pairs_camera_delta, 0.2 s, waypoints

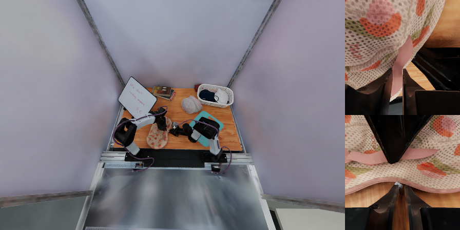R -22 149 1013, -92 -10 38, 29 -82 49, 10. L -64 127 989, 28 36 89, 96 -21 -21, 10. Camera 967, -1 -52 -86

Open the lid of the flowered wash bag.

R: position x=+7 y=+17 z=-11 rotation rx=-1.5 ry=+0.8 rz=-4.4 grip=-10 | L: position x=-5 y=-2 z=+12 rotation rx=+1.0 ry=-7.1 rz=-7.9 grip=-10
